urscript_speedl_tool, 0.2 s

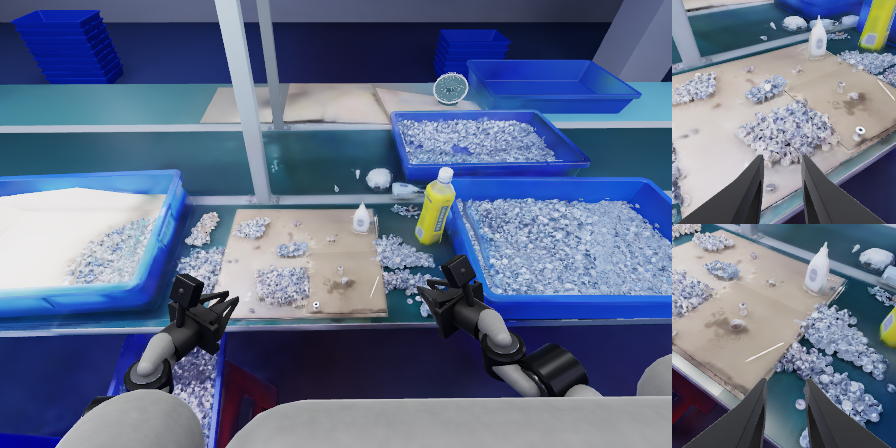R 180 547 369, -49 39 78, 83 -8 55, 23. L -200 550 343, 47 29 84, 87 0 -49, 23. Base. Camera 690, 0 71 70, 100 -1 0

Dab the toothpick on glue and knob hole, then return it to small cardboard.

speedl(in_tool([0.002, -0.018, 0.039, 0.50, -0.32, -0.41]), a=5) # right
rq_move(187) # right
speedl(in_tool([0.000, 0.000, 0.000, 0.00, 0.00, 0.00]), a=5) # left
rq_move(187) # left
set_base([0.000, 0.000, 0.00])
